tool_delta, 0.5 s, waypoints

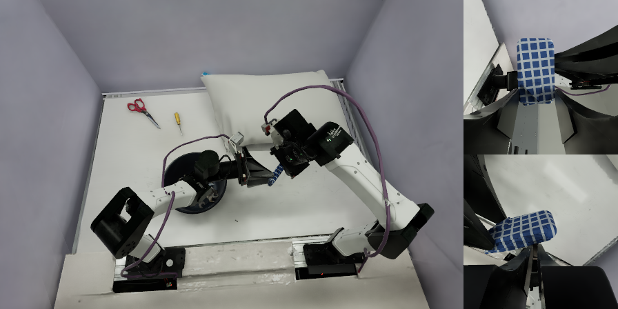R 165 719 331, -20 93 30, 77 -4 64, 8. L 105 739 320, 99 1 17, 2 -100 -6, 51. Camera 969, -1 88 47, 100 1 0

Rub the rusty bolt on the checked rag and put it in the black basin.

R528500474499516513493 L483493514504491497460
